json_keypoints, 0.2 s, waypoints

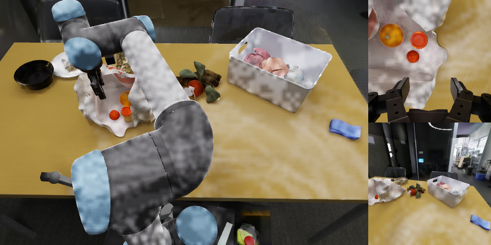R 364 387 241, 4 -2 -100, -91 -42 -3, 58. Camera -214 -2 852, 61 10 -78, 16 -99 -1
{"arm": {"points": [358.4, 388.7, 360.7, 399.0, 403.2, 242.1, 328.4, 370.2, 239.5]}}

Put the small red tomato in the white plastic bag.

{"arm": {"points": [357.3, 389.6, 361.7, 398.1, 403.9, 243.1, 327.2, 370.9, 240.5]}}
